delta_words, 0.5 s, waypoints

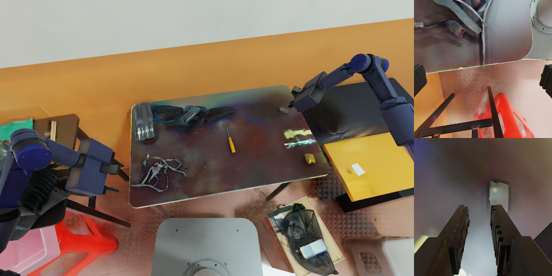R 364 661 544, -31 93 21, 58 1 82, 15. L -305 647 215, 34 94 1, 2 0 -100, 82. Base. Head 0 60. Camera 751, 0 87 50, 100 0 0

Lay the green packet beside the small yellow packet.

R right 6 down 43 away 29 tipnear 4 cw 1 tipright 6 open 35 L right 0 tipaway 0 open 1 B500500499
